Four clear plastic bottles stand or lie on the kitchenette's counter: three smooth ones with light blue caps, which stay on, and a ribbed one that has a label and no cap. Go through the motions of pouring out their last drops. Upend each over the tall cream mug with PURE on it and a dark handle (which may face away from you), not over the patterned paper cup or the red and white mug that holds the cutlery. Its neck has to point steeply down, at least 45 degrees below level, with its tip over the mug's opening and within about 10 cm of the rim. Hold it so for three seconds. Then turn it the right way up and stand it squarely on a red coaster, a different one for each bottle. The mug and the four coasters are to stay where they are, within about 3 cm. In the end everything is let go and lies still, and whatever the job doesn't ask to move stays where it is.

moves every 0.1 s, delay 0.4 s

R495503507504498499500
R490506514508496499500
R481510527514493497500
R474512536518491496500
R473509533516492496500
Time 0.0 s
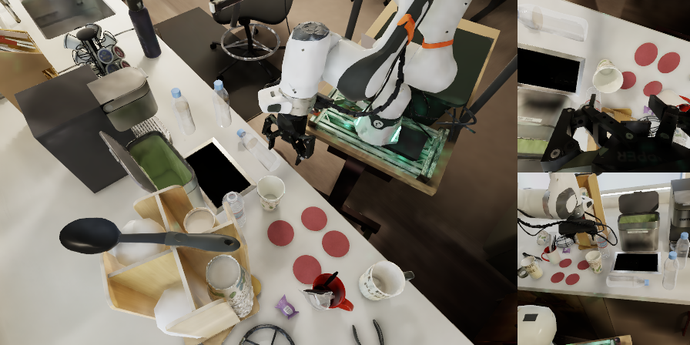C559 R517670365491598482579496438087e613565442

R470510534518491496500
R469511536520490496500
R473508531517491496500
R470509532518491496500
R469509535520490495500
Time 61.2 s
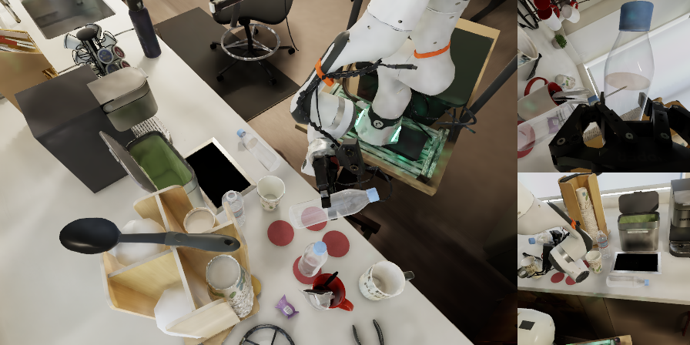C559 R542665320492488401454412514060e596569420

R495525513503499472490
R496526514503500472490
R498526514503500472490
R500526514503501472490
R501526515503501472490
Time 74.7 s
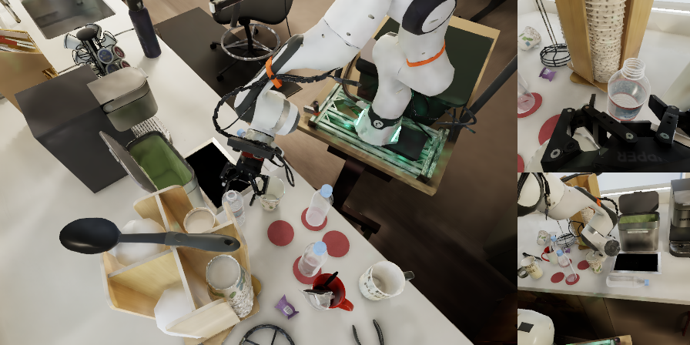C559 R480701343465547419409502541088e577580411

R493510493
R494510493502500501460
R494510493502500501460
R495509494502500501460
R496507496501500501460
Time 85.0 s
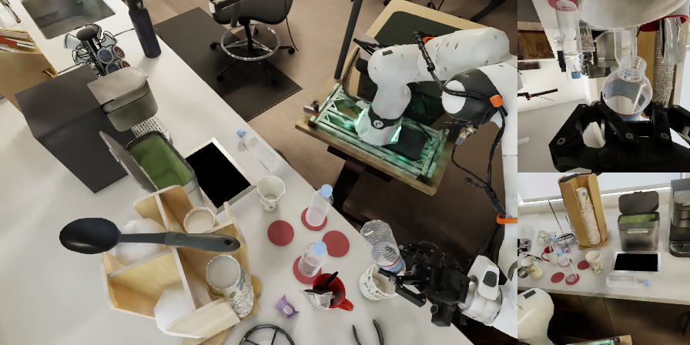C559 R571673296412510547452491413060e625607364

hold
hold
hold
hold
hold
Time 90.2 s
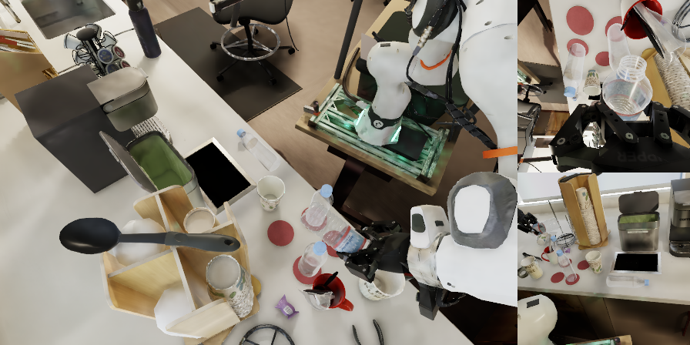C559 R545660302458584535435499424060e604579391

R477505517484499479490
R478509517484499480490
R479511518484499481490
R481514518483499481490
R483516517483499481490
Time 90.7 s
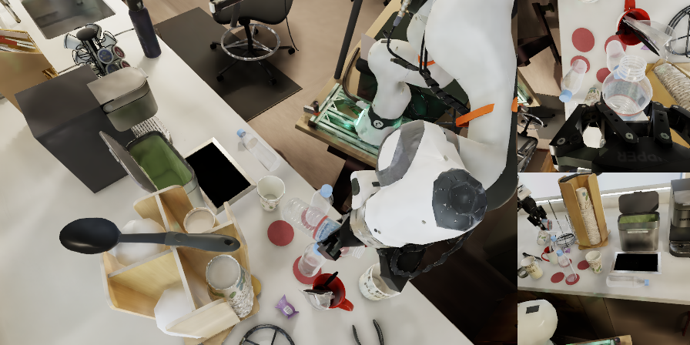C559 R536659306486598517432503426060e598575401

R484518517482500482490
R485520517482500483490
R488522517482500483490
R490523517481500483490
R491525516481501484490
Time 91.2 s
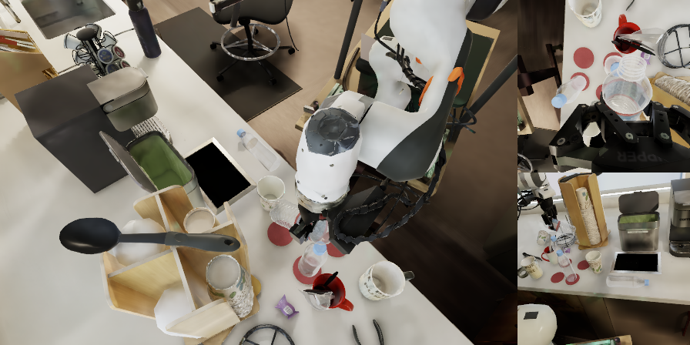C559 R528662311513599493431504428060e594573407

R490528516481502484490
R491531515481502484490
R491533515480502484490
R493534517480502484490
R495534518480502484490
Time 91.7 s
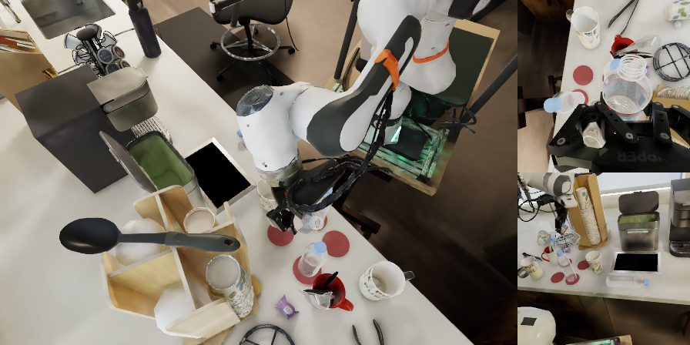C559 R524668316535588468428503430060e589574410

R497533520481502485490
R498533521482502485490
R498532520484501487490
R498531519486501488490
R499531517489500490490
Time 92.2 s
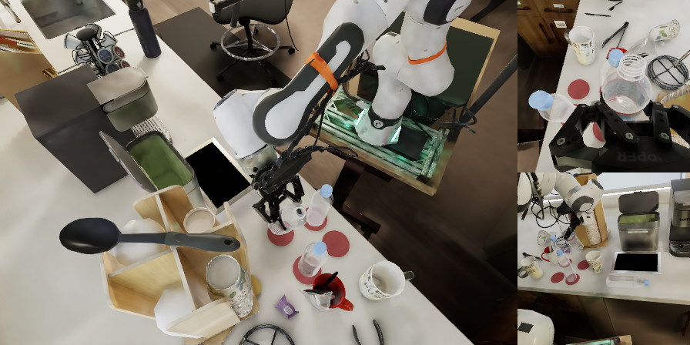C559 R521679321547568444424499435060e581577411

R499531516491500492490
R501523511494499494490
R502522507497498496490
R503520503498497498490
R503519501499497499490
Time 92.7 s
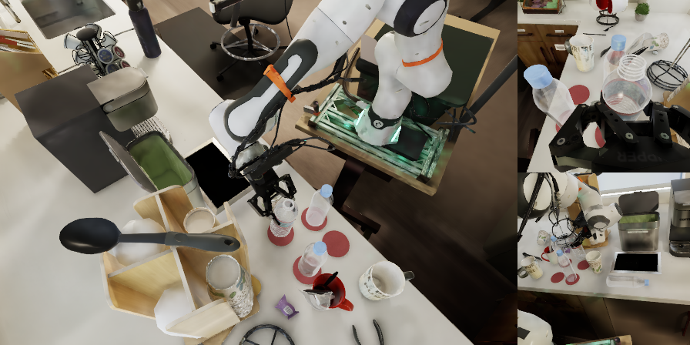C559 R519688327552552432421499439060e572582412

R503518499500497500490
R502517498501497501490
R502517497501497501490
R501515497501497502490
R500516498501497502490
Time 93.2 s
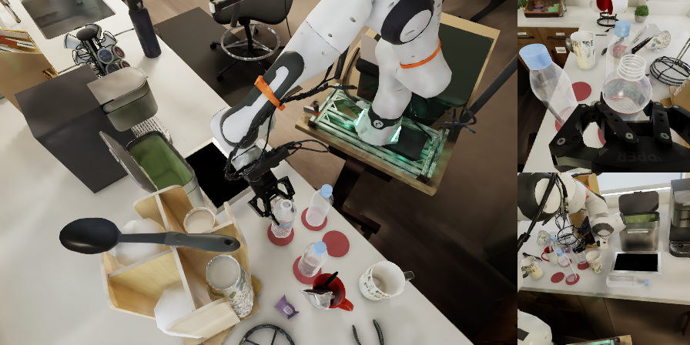C559 R519695329554548431421501439060e568586411

R499517499501498502490
R499518500
R499518500
R499515500
R499513499
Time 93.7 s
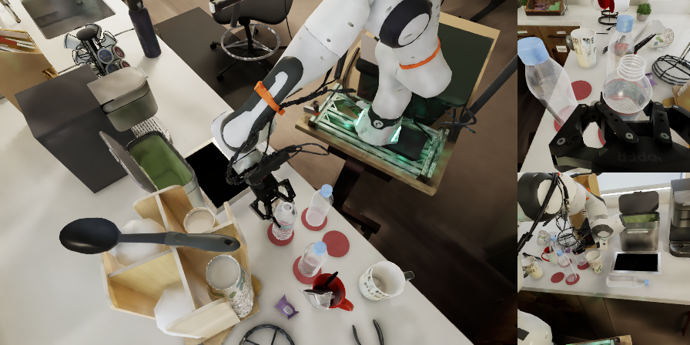C559 R520698328554549432422501438060e567587410

R499511499
R499510499
R500509499
R500510500
R500509500
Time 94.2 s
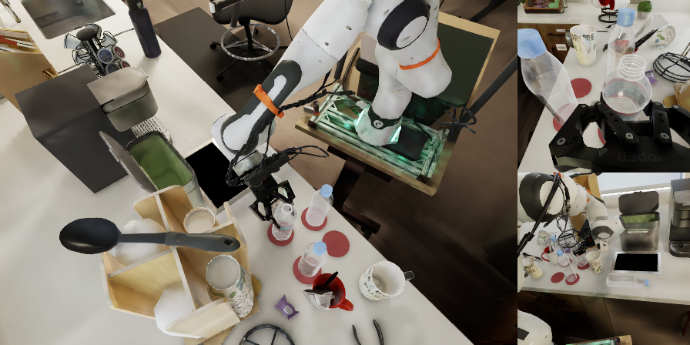C559 R520700329554549432422501438060e566588409

R500507501
R499503502
R499501502
R500499502
R500498503
R500499502
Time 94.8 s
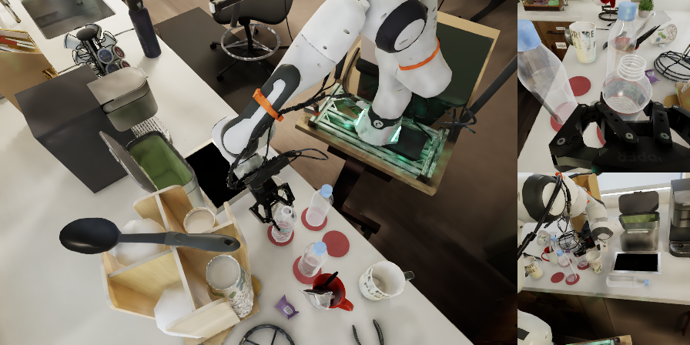C559 R520703328555549432422500437060e565589409

R501499502
R501499501
R501499501
R502499501
R502499500
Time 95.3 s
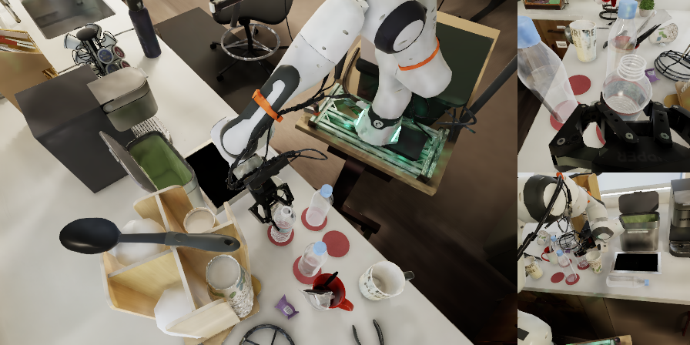C559 R520703328555550433423500437060e565589408

R502499500
R501499500
R501499501
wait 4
R501499501500500499528
R501499501500500499528
R501499501500500499528
R502499500500500499521
R502499500500500499513
R501498500
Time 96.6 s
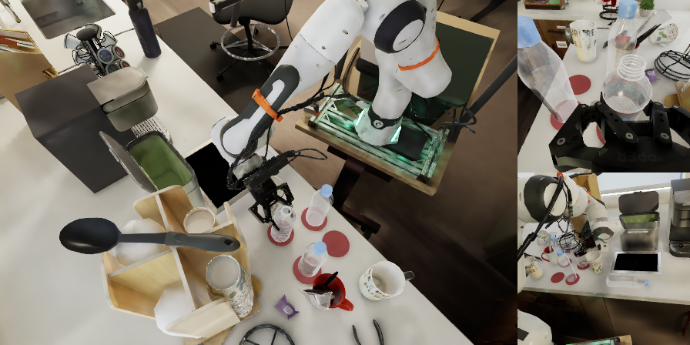C559 R520703328555550433423500437063e565589409

hold
hold
hold
hold
hold
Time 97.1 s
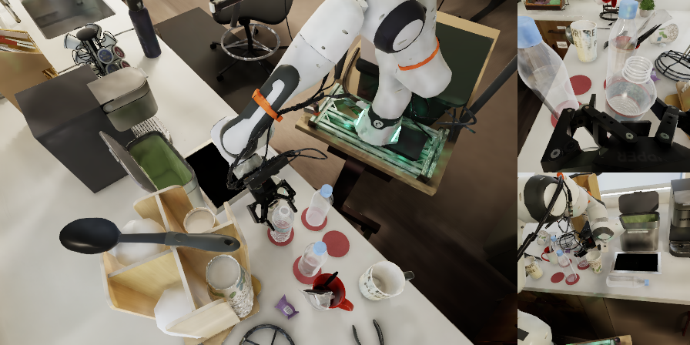C559 R520703328555549433423500437088e565589409

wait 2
R495494505
R491488510
R484481519
R479475525
R474474530
R472475532
R476482526
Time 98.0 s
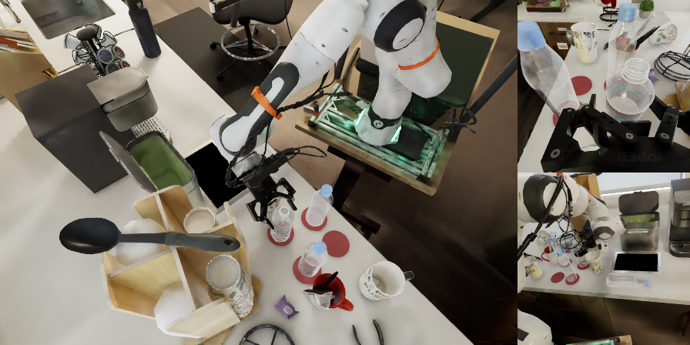C559 R518700331555549433423501437088e565588410

R481491530503499502500
R486498534506499504500
R488500539507499505500
R491499529505499504500
R493500532505500505500
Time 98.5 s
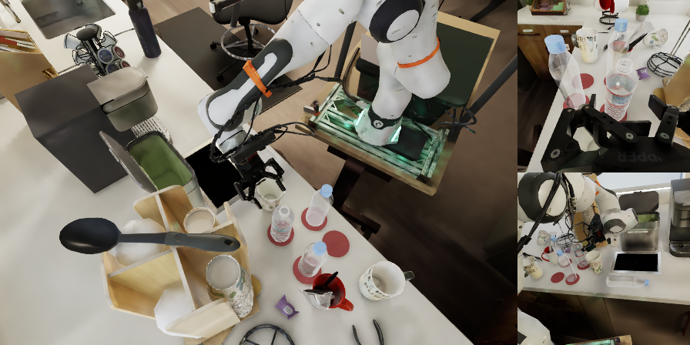C559 R510691342555549432422500437088e565586415

R494503536506500506500
R495506542507500507500
R496505531505500506500
R495507532505500507500
R494510534505499508500
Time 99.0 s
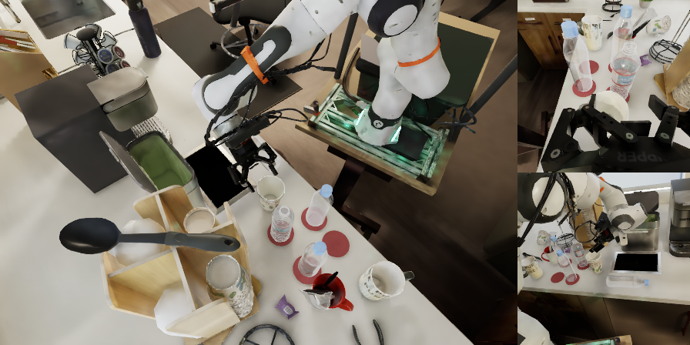C559 R505691357552558437423502437088e567584418

R492513540506499509500
R491514544506499510500
R491515546506498511500
R492514545506498511500
R492515545506498511500
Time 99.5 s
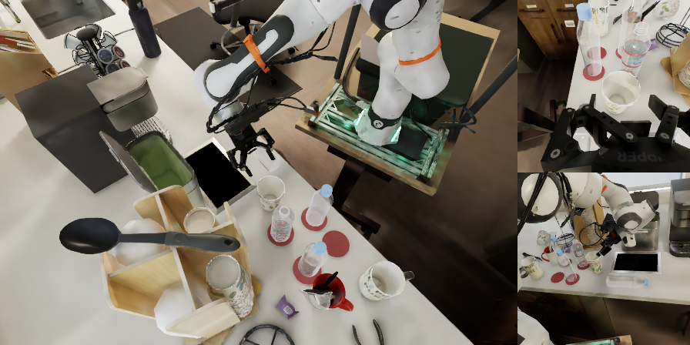C559 R503693372549565443422504438088e569582421

R493515544506498511500
R493515544506497511500
R493516544507497511500
R493516543507497510500
R493515539506497510500
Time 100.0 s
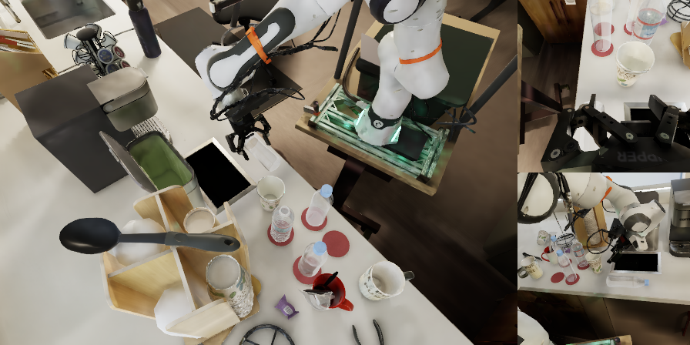C559 R500697390543575450421504438088e570580424

R495512528504497508500
R495511523503497508500
R495511520503497507500
R495511518502497507500
R496510516502497507500
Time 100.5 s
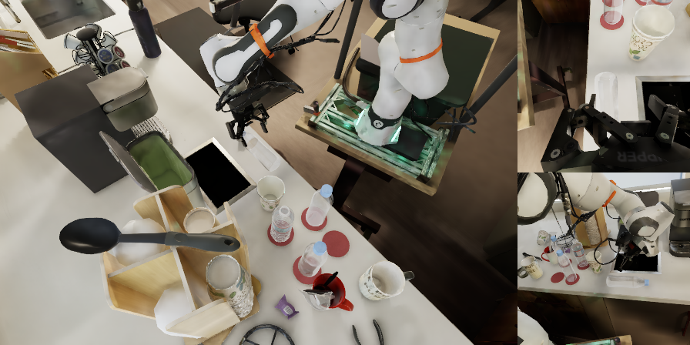C559 R498701405538582457421504438088e572579426

R496509514502496506500
R497506510501496506500
R496506508501496505500
R496507507501497505500
R496509508501497505500
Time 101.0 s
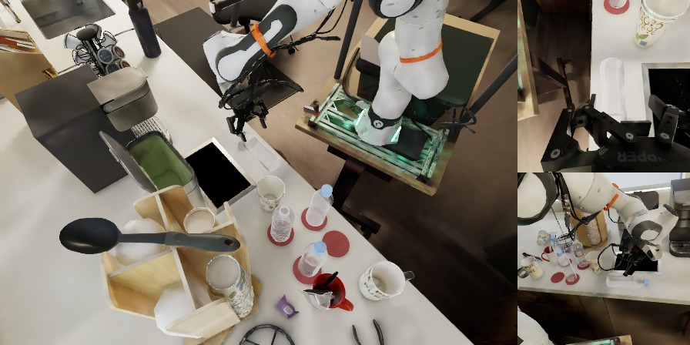C559 R497705413535585461421504439088e572578427

R496510509501497506500
R496509508500497505500
R497507506500496505500
R496506504500496504500
R496505503500496504500
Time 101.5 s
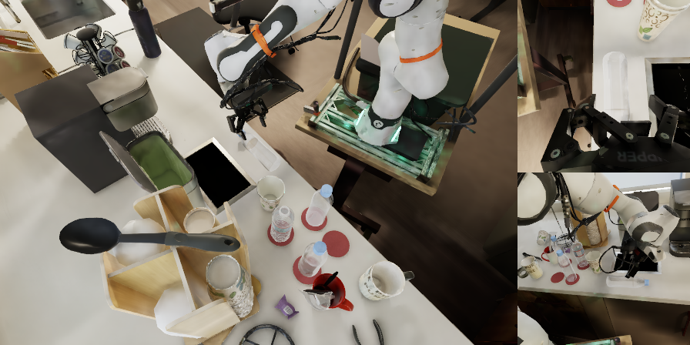C559 R497706415533586462421504439088e572578427

R496505502500497504500
R496505502500497504500
R497504501500497503500
R498503500500498502500
R499502499
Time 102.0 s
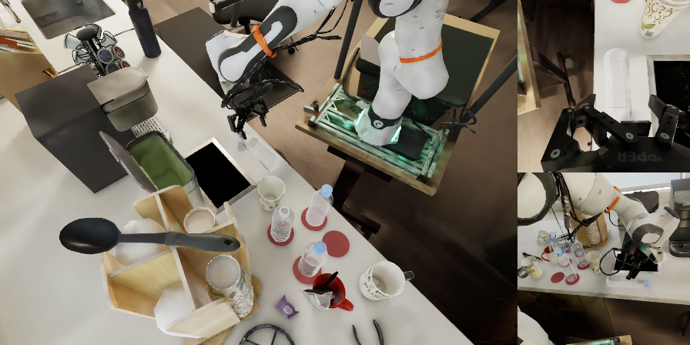C559 R497707416533587463421503439088e572578428

hold
R500501498
R500500498
hold
hold
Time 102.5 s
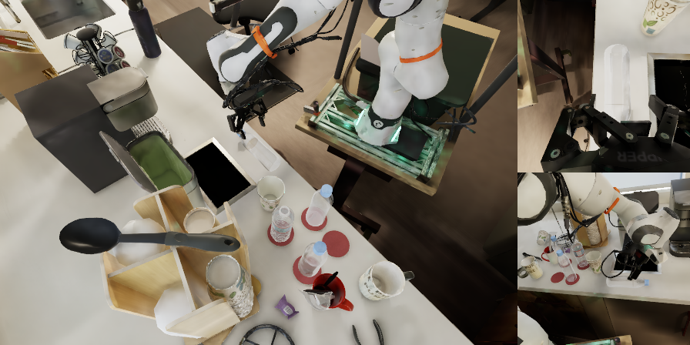C559 R496708417531588463423501437088e572578428

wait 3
R502509498
R503517495
R506530491
R507539487499502500500
R508544486
R508545486
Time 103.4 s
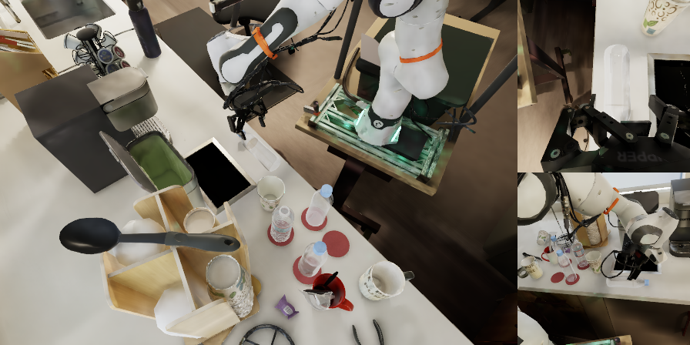C559 R497709417531588464423501436088e571579427

R506538489
R503531491
R501521493
R499514494
R498507495
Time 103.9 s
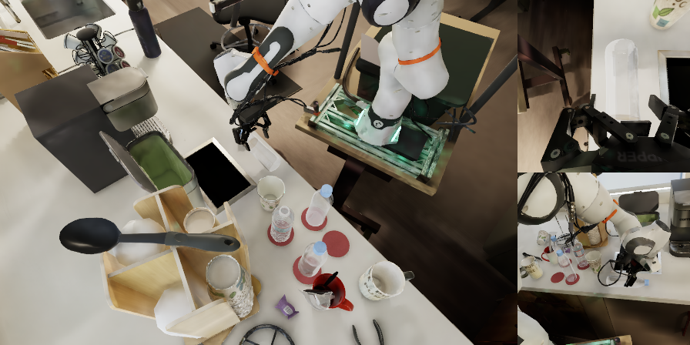C559 R501723413531588464422502437088e567582424

R497504496
R497502497
R497502497
R497502497498500501460
R497502497498500501460
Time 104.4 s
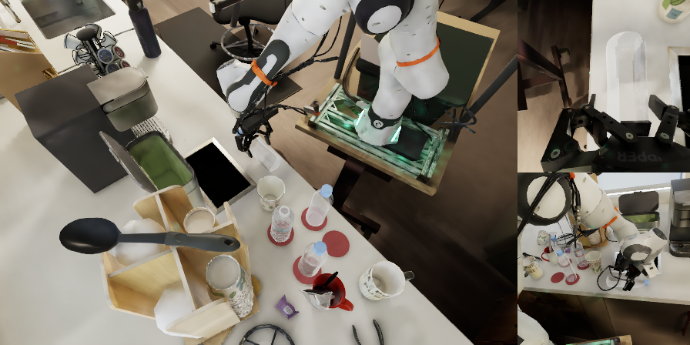C559 R502729411531588464422502437088e564585423

R498502498499500500460
R498502499499500500460
R499502499500500500460
R499502500500500500460
R499502500500500500460
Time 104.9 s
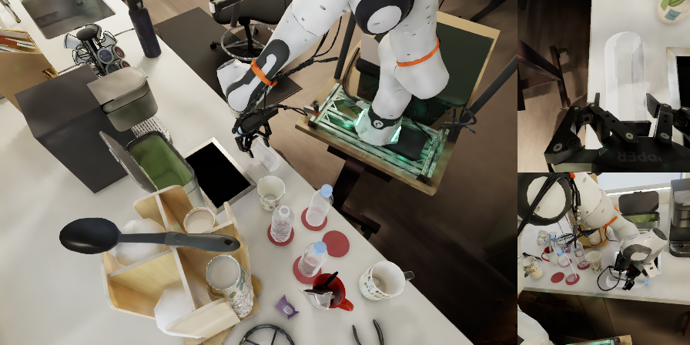C559 R501729411530588463422501437066e564585423

R499502500500500500460
hold
hold
hold
hold
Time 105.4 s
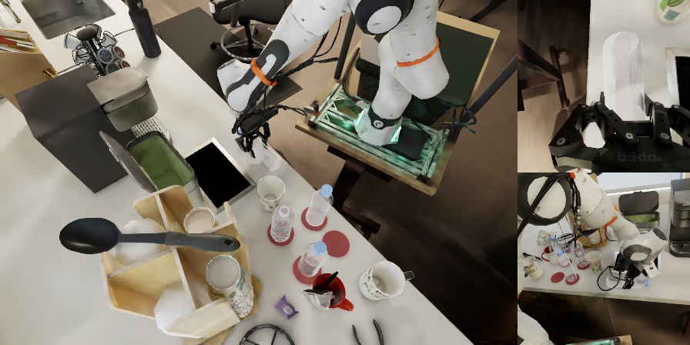C559 R501729411530588463422500437060e565584423

R500495499
R500489499
R501476498
R502463497
R503455496
R505448497
R508454498
R510463500
R512473501501501497490
R514479502502500497490
R511483501
R506486499
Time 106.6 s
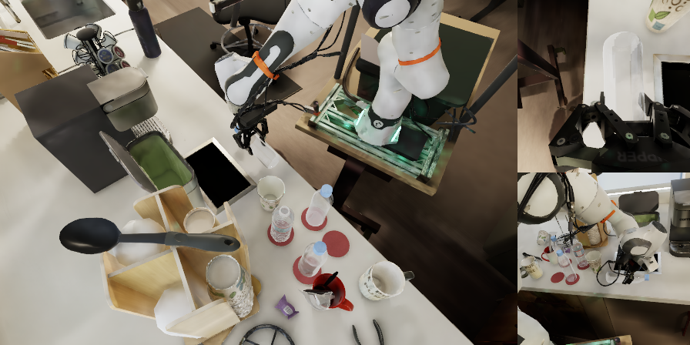C559 R499720409528588463423498436060e568581424

R502490499
R500495499
hold
R498502501
R498503501
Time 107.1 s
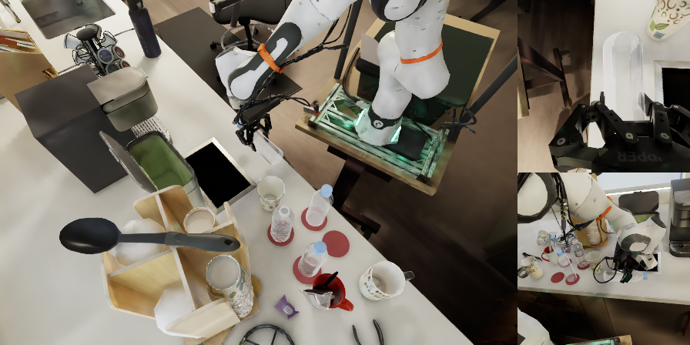C559 R502715410531588464423501437060e572579425

R498503501
R498503500
R498503500
R498503500
R498503500
R497503500
R497502500
R497501500
R496500500
R497500500
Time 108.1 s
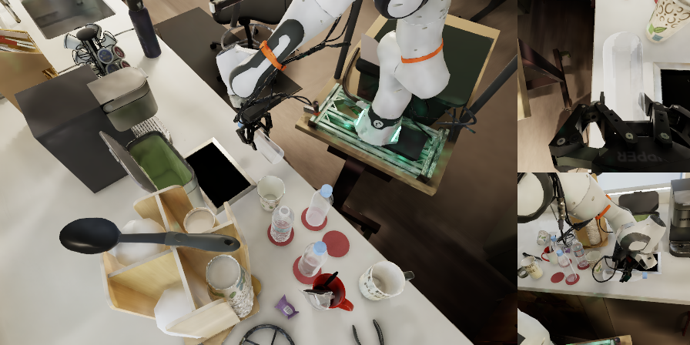C559 R503715410531588464423501437060e573578425

R498500500
hold
hold
hold
R507493493500498500490
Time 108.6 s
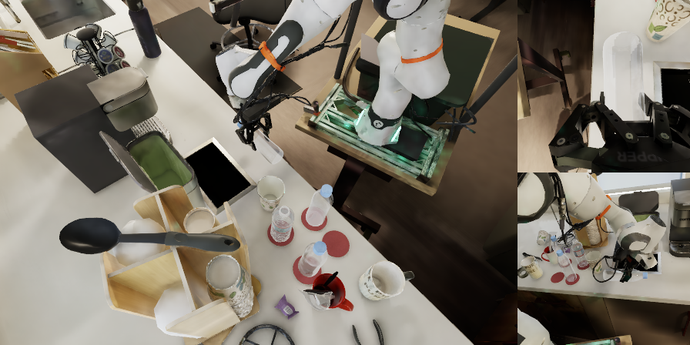C559 R502715410530588464423501437060e573578425

R514485486500496500490
R527472475501493500490
R539459467501491500490
R549449461501491499490
R556443460501491499490
R559442461501491500490
R560444463501491500490
R560447464501491500490
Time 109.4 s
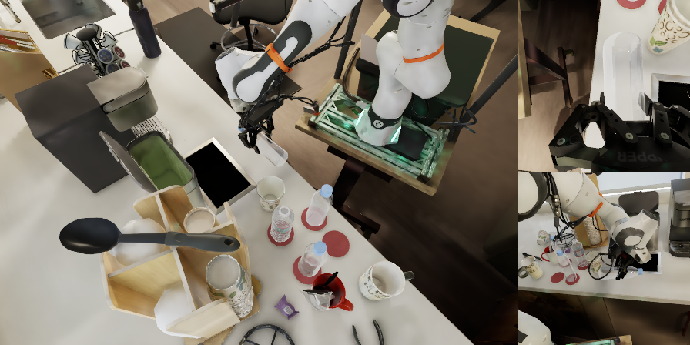C559 R508709401534589469430503429060e579575425

R560449464501491500490
R560451464501491500490
R559453464501492500490
R554459468501493500490
R548465472501494500490
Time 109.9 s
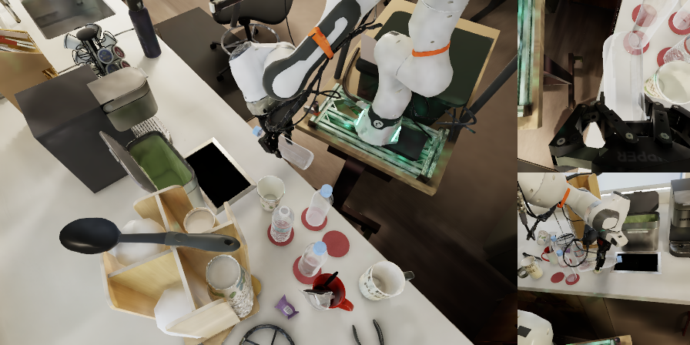C559 R525690385539589476441504420060e597567429

R543469476501495500490
R531479485501497499490
R530481484501497499490
R531481481500496499490
R534479475500496499490
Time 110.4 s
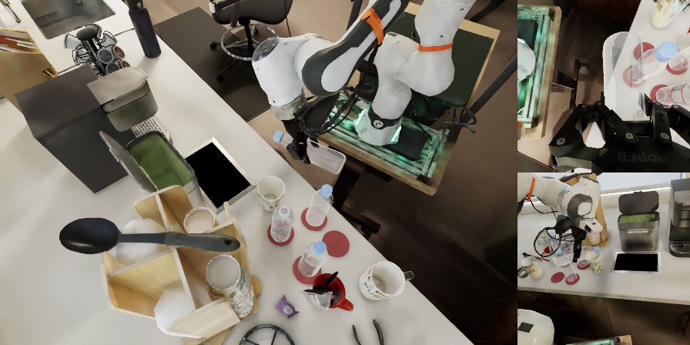C559 R541677371541589481450505414060e609565434

R529481479
R529480475500498499490
R530479471499497498490
R533478465499497498490
R528482471499498498490
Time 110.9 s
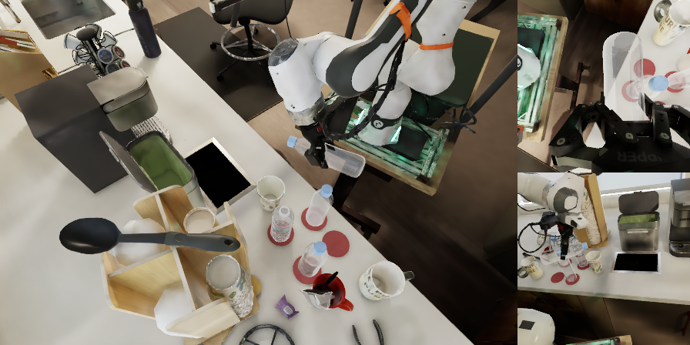C559 R551670363543589486457506410060e613564436

R529484469499498498490
R530485468499498497490
R532485463499497496490
R526487469500498497490
R526490467500498496490
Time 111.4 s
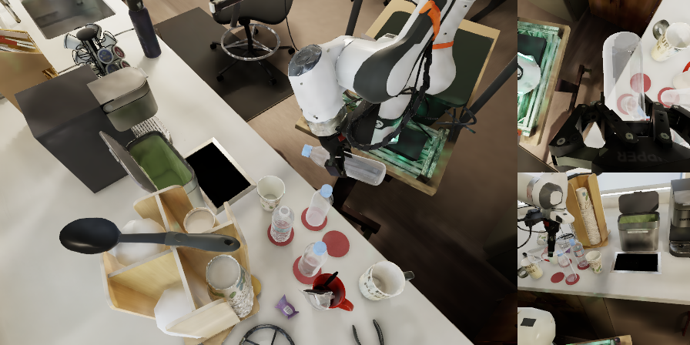C559 R560666353543589489462507408060e615564436

R527492464500498495490
R529493459500497495490
R524494466500498495490
R525496464500498495490
R526496462499498494490
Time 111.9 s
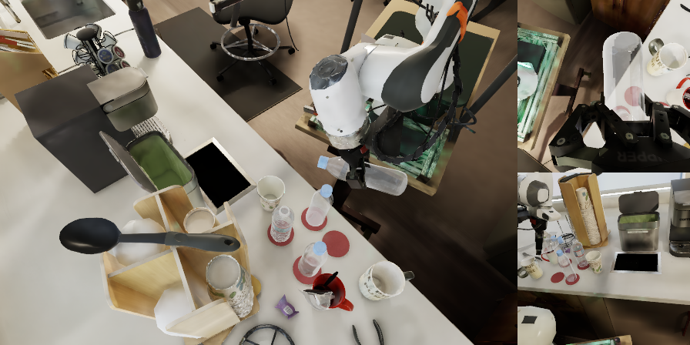C559 R570662342545589491467507406060e615564434

R529496458499497493490
R523496466499498494490
R524497464500498494490
R525497462499498493490
R529497457499497492490
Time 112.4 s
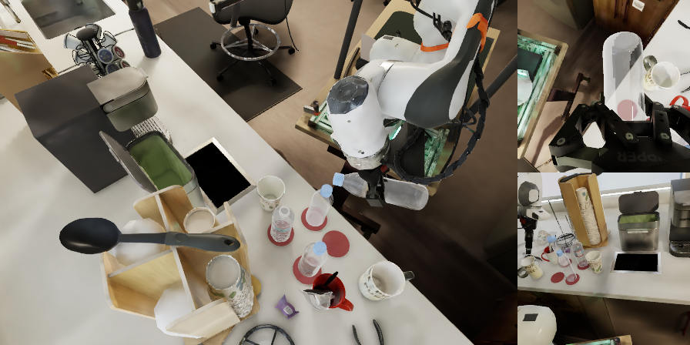C559 R578662332548588493472507404060e613565429

R524497466500498493490
R525497465500498491490
R526497463499498489490
R529497458498498488490
R531498454498497485490
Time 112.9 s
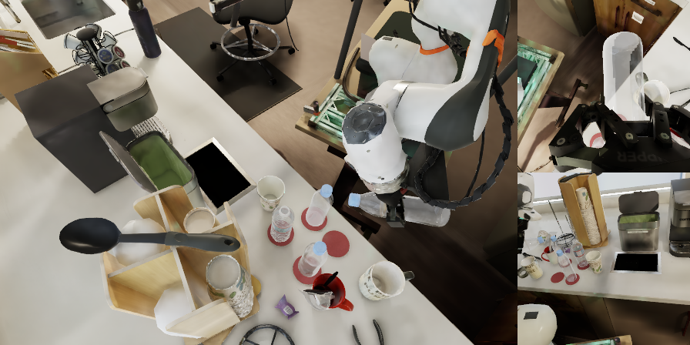C559 R586663320552585494478507403060e609566422

R532498453497496482490
R526498458497497482490
R521499461496497479490
R517498465495497478490
R512497472495497481490
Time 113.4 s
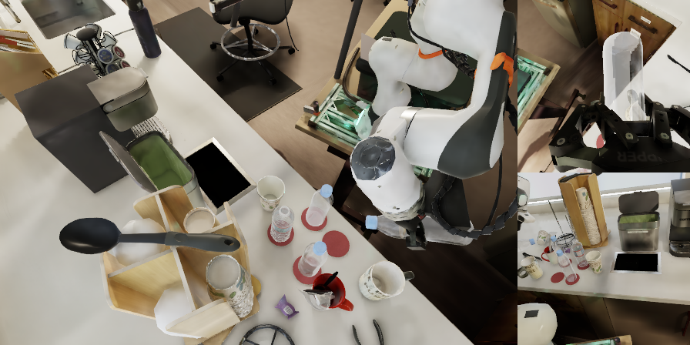C559 R597663306562578496483508402060e603570411

R507496476495498479490
R504494478494498477490
R502493479494499473490
R501495480494499472490
R500495483495500478490
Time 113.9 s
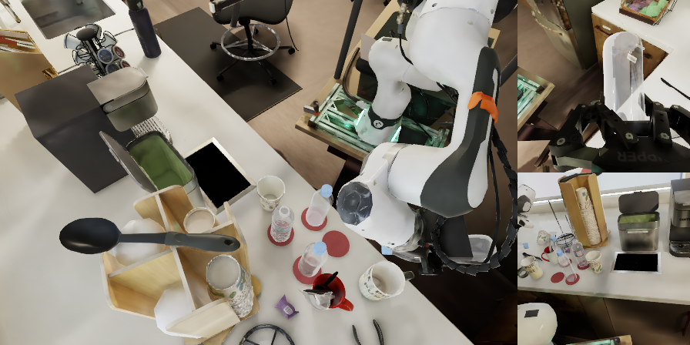C559 R604665296577563496488507401060e596576400

R500496484495500478490
R502493484494500477490
R503491486494500480490
R502492487495500480490
R501493488495500480490
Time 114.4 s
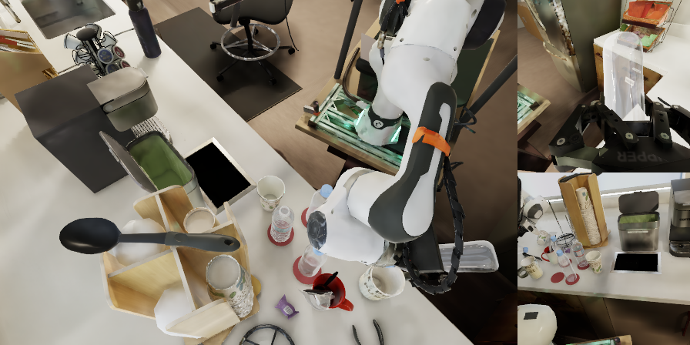C559 R604666291591541494491506401060e588584392

R502492489496500482490
R502493490496500485490
R501492492497500489490
R501490493497501492490
R500488494498501494490
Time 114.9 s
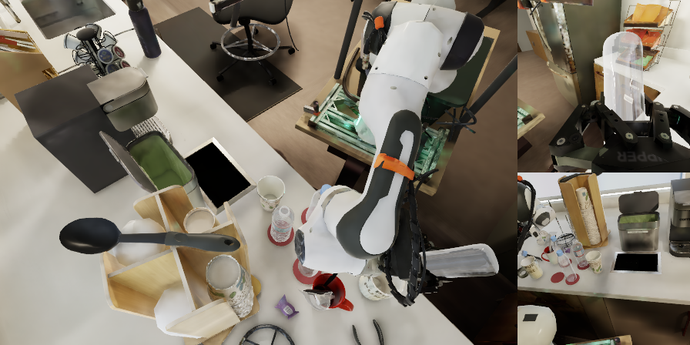C559 R605667289598521494493504400060e581591387

R500488495498501494490
R500488496498501495490
R500492496499501496490
R500496498499501497490
hold
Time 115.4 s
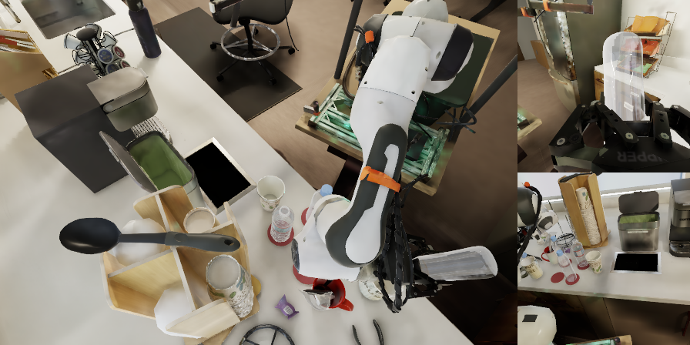C559 R605667288599515494494503400060e579595384

hold
hold
hold
hold
hold
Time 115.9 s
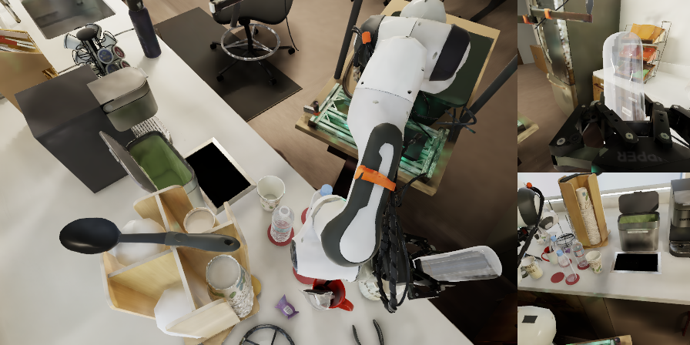C559 R605664287599511493493502400060e578596385

hold
hold
hold
hold
hold
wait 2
